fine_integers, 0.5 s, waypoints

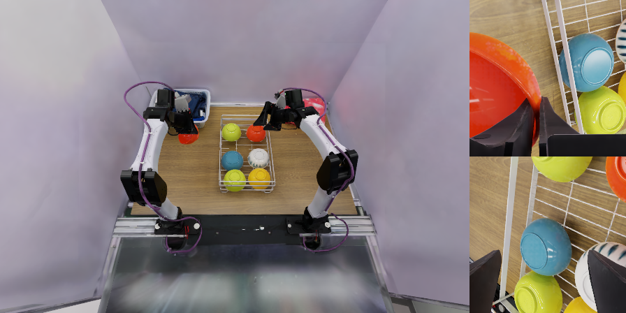R 419 -87 228, 44 66 -61, 18 -73 -66, 70. L 372 216 245, 49 -44 -75, -19 -89 40, 6. Camera -165 49 952, 49 -1 -87, -1 -100 1
41929,-8740,22798,-23042,39,-6302,6991,37171,21562,24455,25769,-1023,7437,606

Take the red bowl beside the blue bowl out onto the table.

45929,-8776,21298,-26068,-2650,-7325,6992,38254,30552,19455,29763,-4826,5778,0
